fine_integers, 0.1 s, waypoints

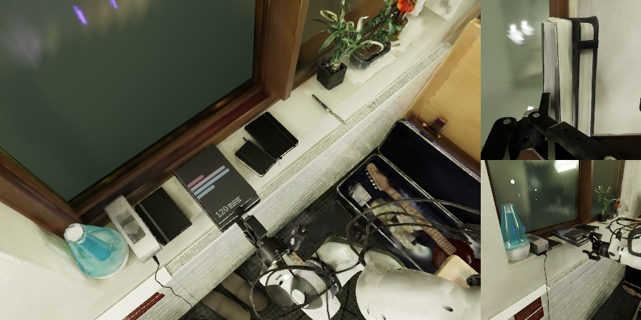R 655 141 -14, 100 -2 -1, -1 -1 -100, 88. Camera 410 350 944, 34 -30 -89, -67 -74 0
65485,14144,-1361,-12092,12249,-12241,8763

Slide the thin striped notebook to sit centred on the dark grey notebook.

61389,8477,910,-12018,12253,-12274,8745
